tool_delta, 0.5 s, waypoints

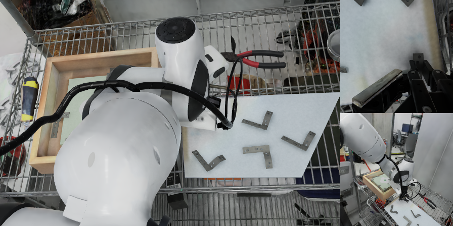R -72 839 422, 0 100 0, -98 0 21, 15. Camera 866, -14 88 45, 99 16 0

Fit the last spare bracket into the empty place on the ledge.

R501496475500499499525
